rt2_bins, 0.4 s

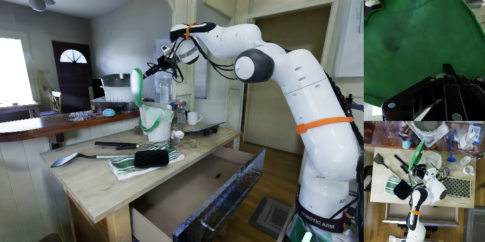R 827 60 384, 57 62 -54, -74 67 0, 0. Camera -3 635 403, 66 -71 -26, -73 -68 0

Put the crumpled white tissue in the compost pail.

0 117 113 121 122 134 126 253
